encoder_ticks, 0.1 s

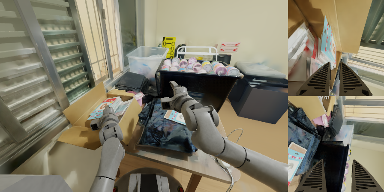R joints -68 -45 -50 -137 -90 -54 56, 366 -142 335, 98 1 -21, 21 17 96, 86. L joints 93 -9 11 -109 -84 -30 24, 395 262 182, 91 31 -27, 20 24 95, 28. Base. Camera -237 24 649, 86 0 -50, 0 -100 0
1271,1534,1480,488,1026,1432,2684,86,3107,1950,2173,809,1094,1708,2322,28,0,0,2048

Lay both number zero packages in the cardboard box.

1271,1534,1480,488,1026,1432,2684,87,3114,1970,2232,794,1112,1662,2344,29,0,0,2048
